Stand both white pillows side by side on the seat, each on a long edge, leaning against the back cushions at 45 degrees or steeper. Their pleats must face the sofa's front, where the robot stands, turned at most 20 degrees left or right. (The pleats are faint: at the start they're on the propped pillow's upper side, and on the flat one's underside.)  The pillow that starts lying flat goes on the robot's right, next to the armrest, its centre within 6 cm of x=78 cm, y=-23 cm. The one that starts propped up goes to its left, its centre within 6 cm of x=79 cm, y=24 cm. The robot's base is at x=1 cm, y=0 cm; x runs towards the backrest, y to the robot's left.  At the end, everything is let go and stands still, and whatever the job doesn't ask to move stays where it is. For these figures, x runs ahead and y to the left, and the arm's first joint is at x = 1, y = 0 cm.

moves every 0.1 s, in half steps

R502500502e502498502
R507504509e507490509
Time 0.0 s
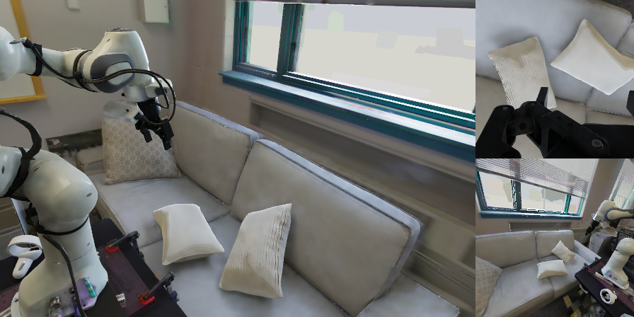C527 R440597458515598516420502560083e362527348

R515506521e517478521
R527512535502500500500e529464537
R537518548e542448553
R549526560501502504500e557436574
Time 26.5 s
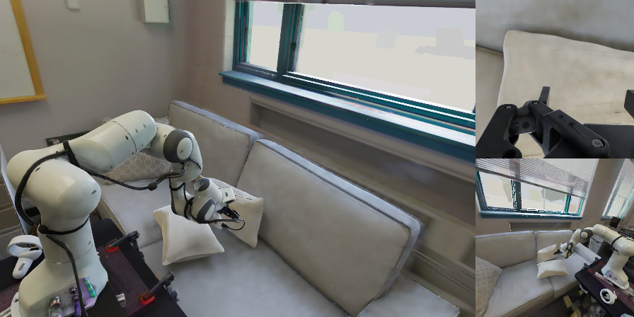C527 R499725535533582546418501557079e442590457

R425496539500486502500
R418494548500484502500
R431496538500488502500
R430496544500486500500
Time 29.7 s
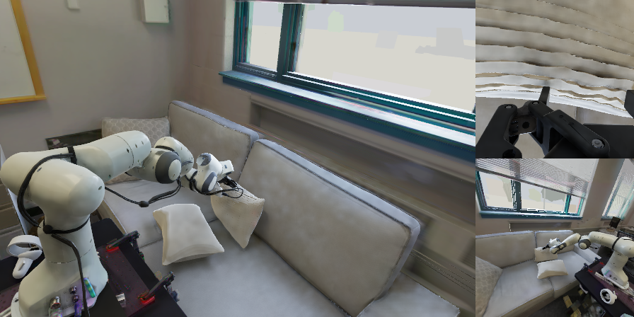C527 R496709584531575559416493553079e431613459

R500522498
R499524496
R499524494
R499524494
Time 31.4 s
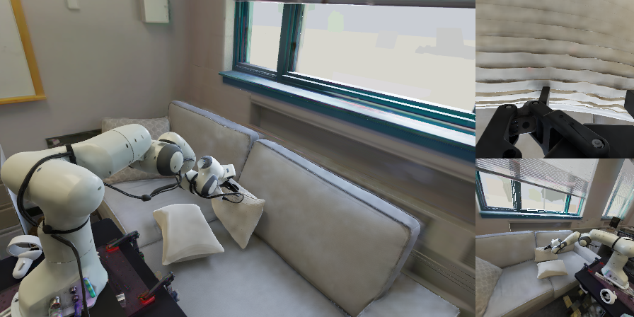C527 R500711575533576556420491559079e433605460

R497480398492514511500
R499486401494516511500
R503488403496516510500
R502486409497514508500
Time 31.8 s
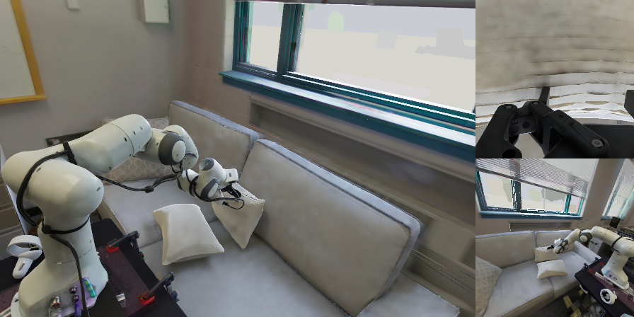C527 R505712562535579551425490566079e436596460

R500486419497512508500
R494482432499510506500
R490480448499508506500
R486478457501506504500
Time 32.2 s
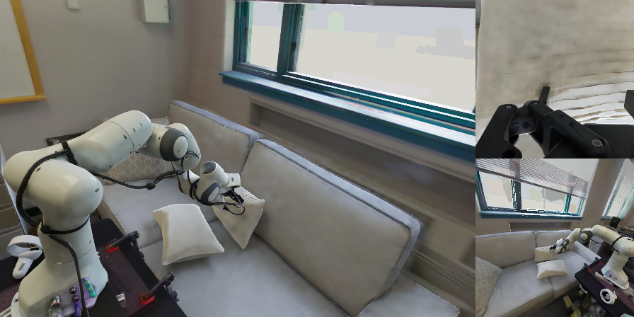C527 R508713553537580548430490571079e438592459

R485478465501504504500
R485478469
R484480471501502504500
R484480475501502504500
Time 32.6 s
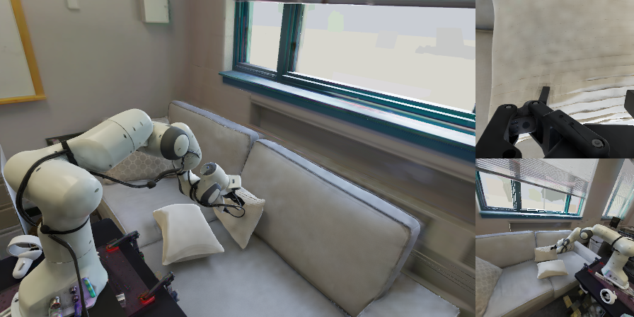C527 R509713549537580546432490572079e439590459

R481480477501502504500
R481478479
R480478485
R477476488
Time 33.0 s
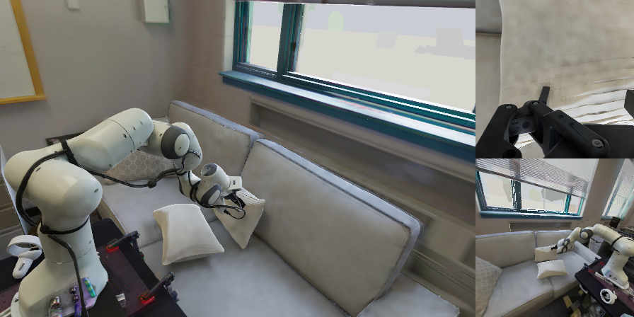C527 R510714547538581546433490573079e439589458

R477476492
R474476496
R474476496
R476478496
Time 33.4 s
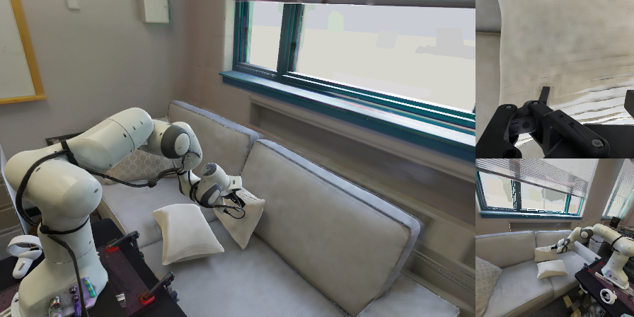C527 R510712548538580547433489573079e440588458

R477484492
R482494485
R485506481
R491512482
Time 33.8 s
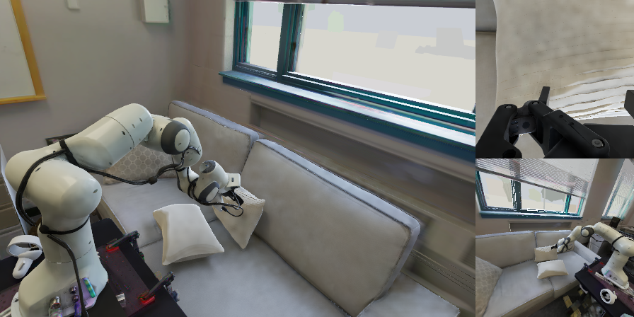C527 R508709547536580547433487573079e440584458

R496512489
R501510496
R504504503
R503502507
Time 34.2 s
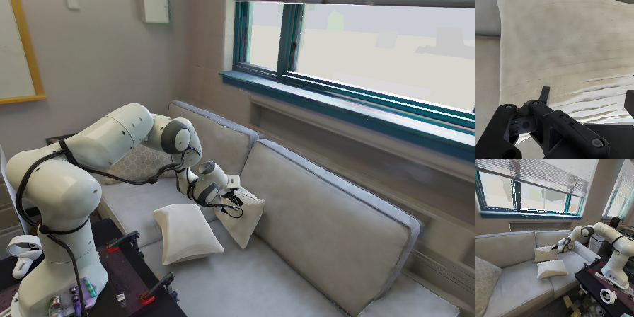C527 R507711546536581546432488573079e440584458

R503502507
R503502507
R503502507
R503502507
R503502507
R503502507
R503502505
R501504504
R502506502
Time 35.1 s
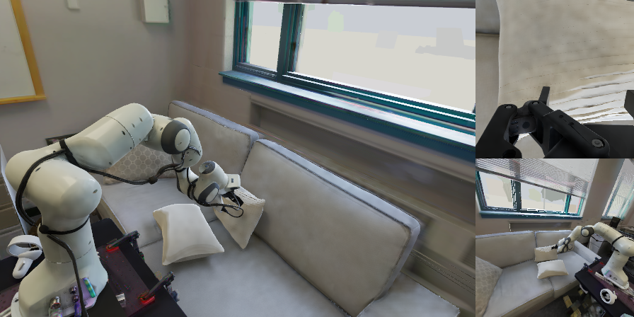C527 R507710546536581547432488573079e440584458

R500506500
R500504500
hold
hold
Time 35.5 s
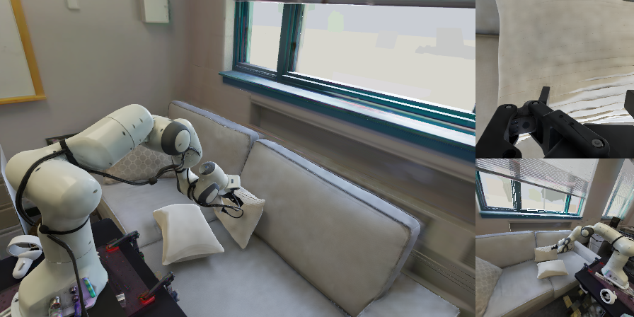C527 R507711546536581547432488573079e440585458

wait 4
R512508502502506502500
R522516503502510502500
R542530506505518505500
R555540509507524507500
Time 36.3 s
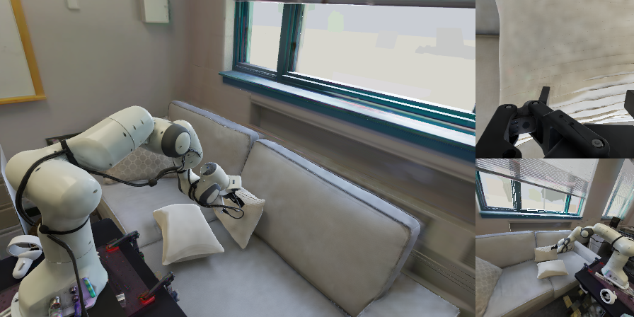C527 R510712547537580546435487575079e440588458

R562546516509526509500
R561546524510524512500
R558544531512522512500
R557540535512520512500
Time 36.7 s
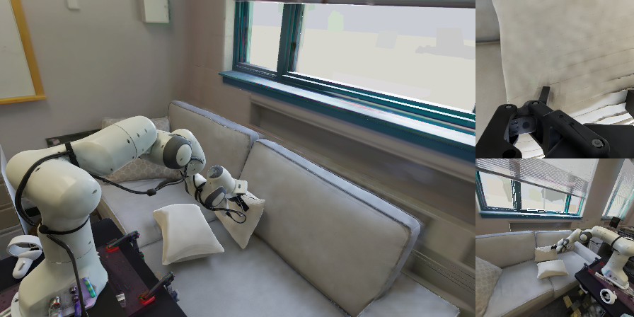C527 R517718549537581546444481580079e441597457

R558518531511516510500
R559502527509512507500
R500500500500500500500
R500500500500500500500
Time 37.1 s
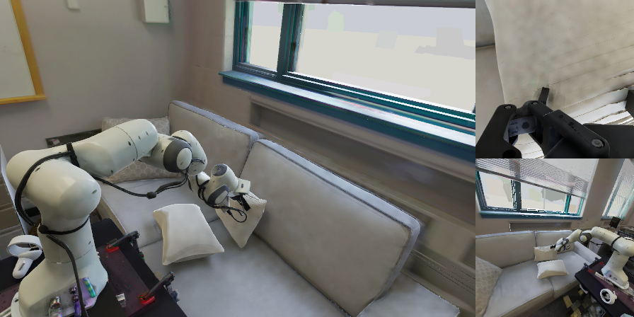C527 R518718551535582545448477582080e441599456

R495494493
R494490487
R494488487
R496488485
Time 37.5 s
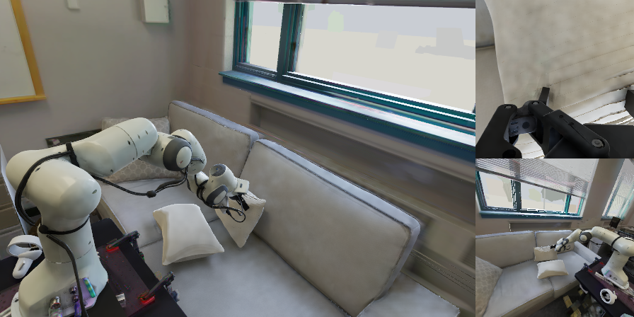C527 R517717551536582545448477582079e441598457

R496488485
R496488485
R498488486
R498490486
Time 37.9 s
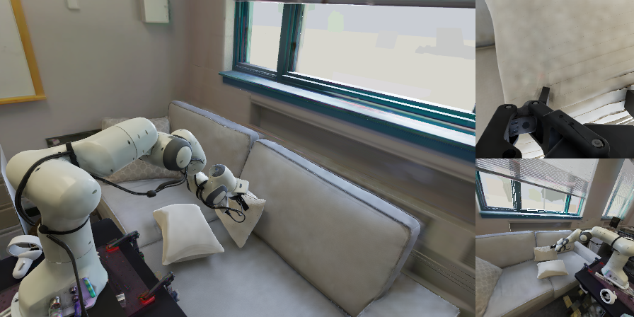C527 R517717551536581546448477582079e441598457

R498490486
R490492470500502502500
R484494457501504504500
R478504436501508508500
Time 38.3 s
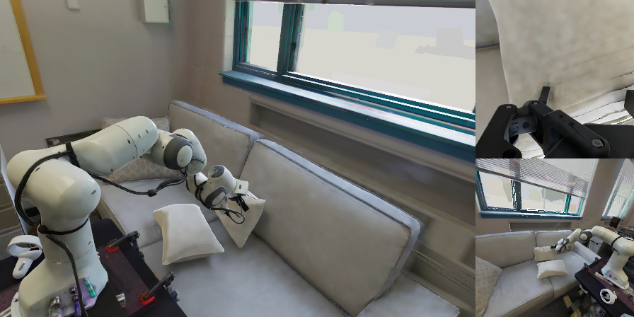C527 R517717548537581546449476582079e442596456

R473512425498510512500
R475510439496508510500
R480512444496508510500
R483514451495508507500
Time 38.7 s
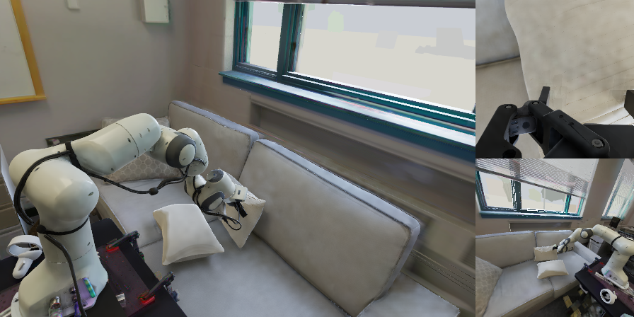C527 R515719540536582544453475585079e445592454

R487516453495508507500
R492514460497508506500
R497512467497508506500
R502512474499508506500
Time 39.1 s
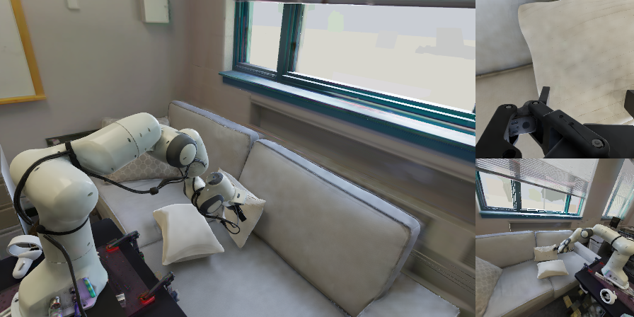C527 R515722535535584542455476586079e446591454

R503512478499508504500
R505512481499508504500
R506514485499508504500
R509516491499506504500
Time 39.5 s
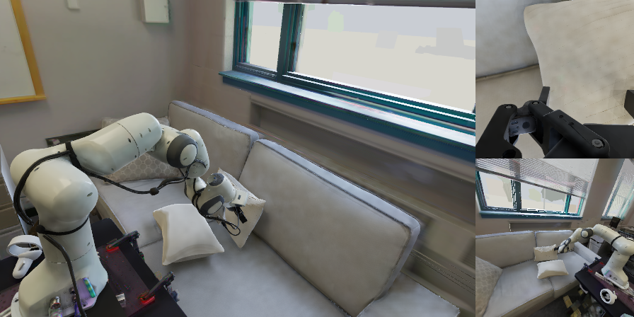C527 R515723534535584541456476586079e447591453

R511518494499506504500
R509518495499504504500
R507516497
R506516499
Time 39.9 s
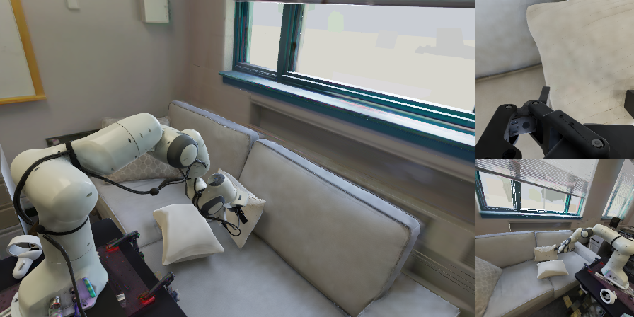C527 R516723533535584541457476587079e447591453

R504516501
R504516501
R504514503
R506510503
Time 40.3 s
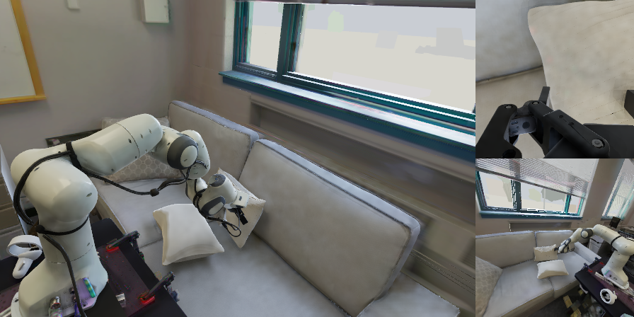C527 R516724533534585540457476587079e447592453

R504506503
R504502503
hold
hold
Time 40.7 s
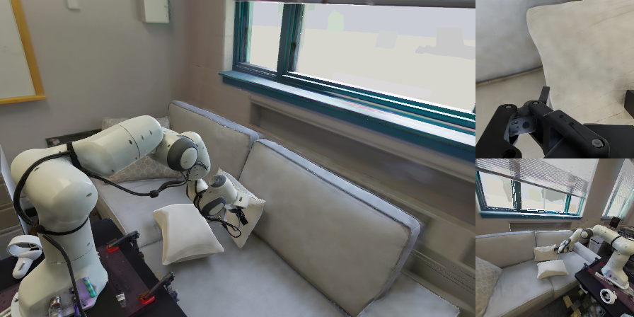C527 R517725533535585541458475587079e447594453

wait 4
R502498500
R507500505
R515500508
R522500514
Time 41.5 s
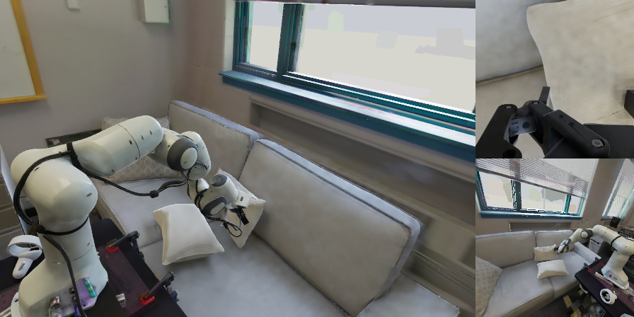C527 R518725533534585540458475587079e447594453

R528502504500502500500
R533506497500504500500
R536508487500506498500
R539510484500506498500
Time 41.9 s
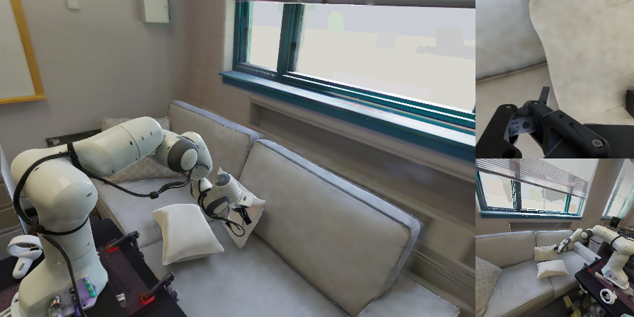C527 R522725533534585539460476588079e448595452

R547510481502508498500
R554510478502508498500
R562510477502508498500
R564508478503508496500
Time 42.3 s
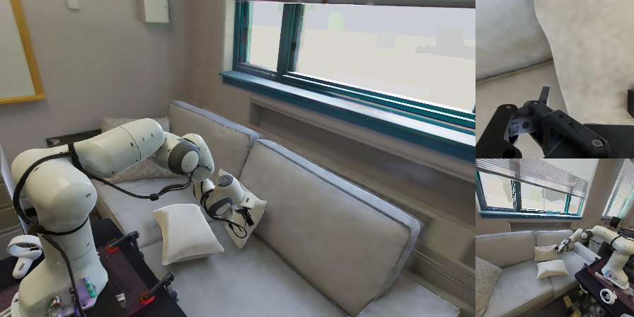C527 R525725531535586539462475589079e448596451

R559508483503508496500
R559506483503508494500
R562504481503508494500
R566502480503508494500
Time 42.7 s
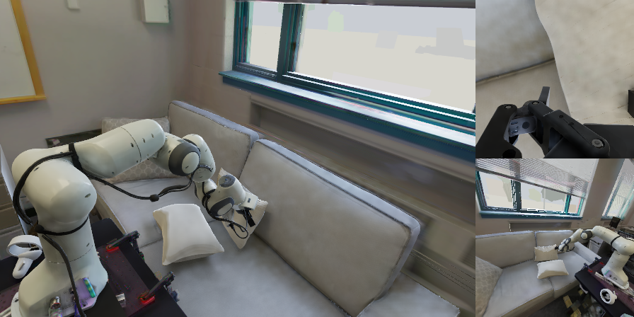C527 R526726531534586538462475589079e449597451

R568498478503508494500
R573496475503510494500
R575492475503510492500
R573488475503510492500
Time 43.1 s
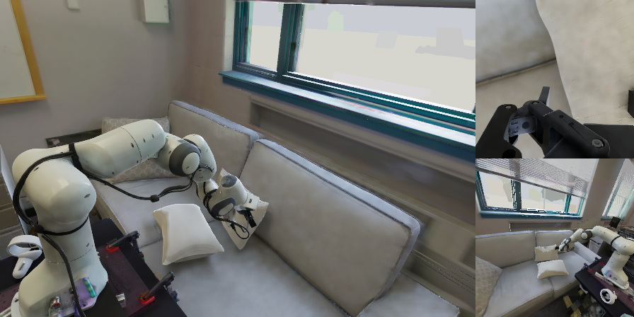C527 R528726530534586537464475590079e450597450

R568490478503510492500
R562488481503508492500
R553492486503506494500
R544496491503506494500
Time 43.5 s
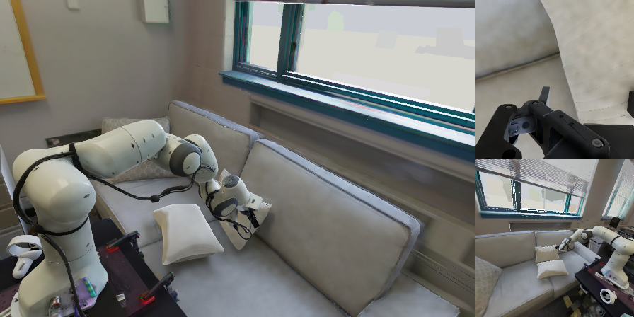C527 R532725528536586537465476590079e450597450

R500500500500500500500
R500500500
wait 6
R481500491
R462500482497498504500
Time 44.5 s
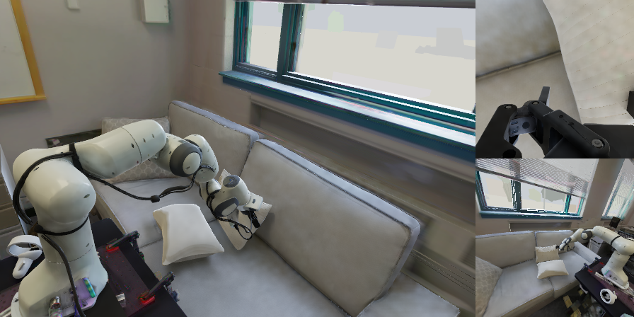C527 R532724528536586537465476591079e450597450

R435512476493494507500
R410524470488492510500
R405528471488490510500
R398544478486488512500
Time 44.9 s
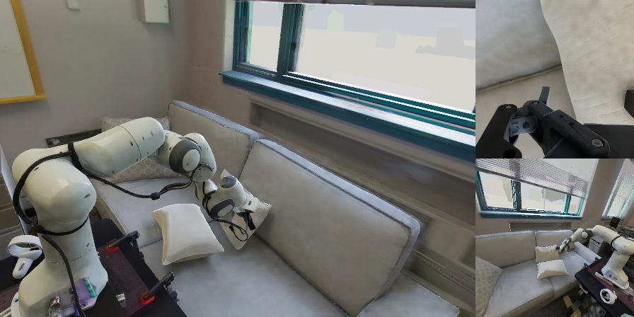C527 R525728525533588534464478591079e449595451

R401552485484488512500
R405558489484486514500
R434540492489490508500
R447546492489492506500
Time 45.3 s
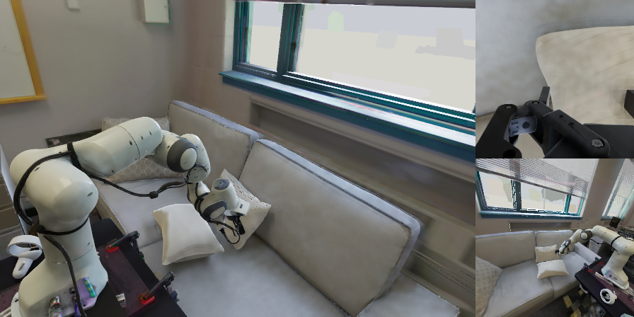C527 R512736525525592530461481590079e446596453

R451554490487492508500
R450562494487492508500
R457566503489492506500
R468564511491494503500
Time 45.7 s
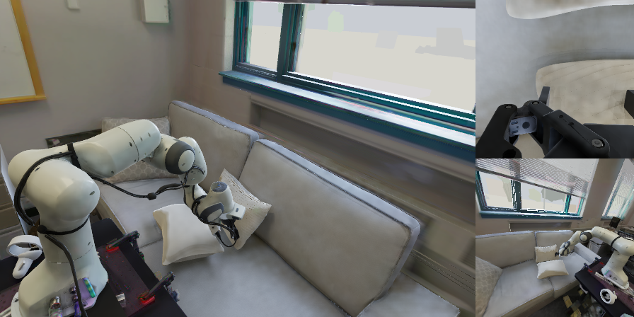C527 R504744523519595525459485590079e444600455

R478560513492494501500
R486554514494496501500
R492542513
R496534514498496500500
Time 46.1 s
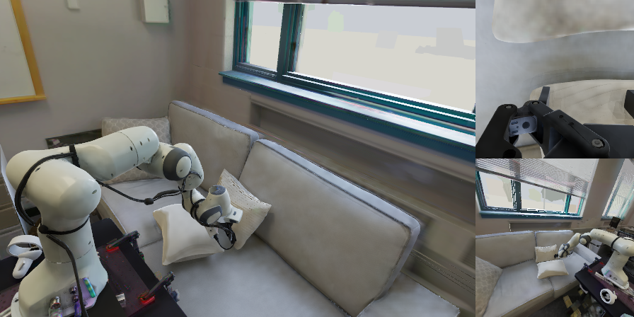C527 R501751524517596522457487589079e441607455

R498528510
R499526508498496500500
R497524508
R497524508496496499500
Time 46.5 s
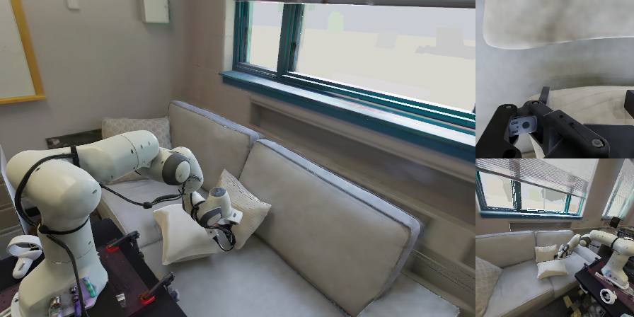C527 R500754525516596522457487589079e440610454

R495524507
R497520508
R497514506
R499510504
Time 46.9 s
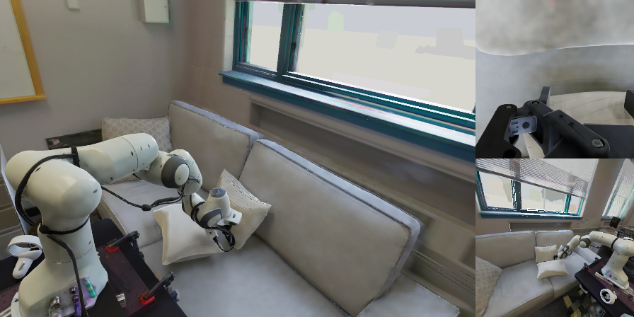C527 R500757526515597521456488589079e439613454

R502506502
R502504500
R502504500
R500504500
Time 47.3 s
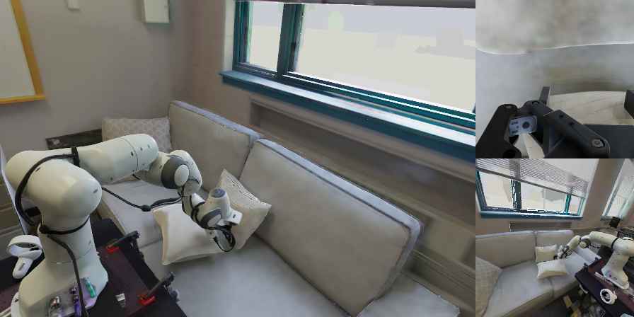C527 R500757526515597521456488589079e439614454

R500504500
hold
hold
hold
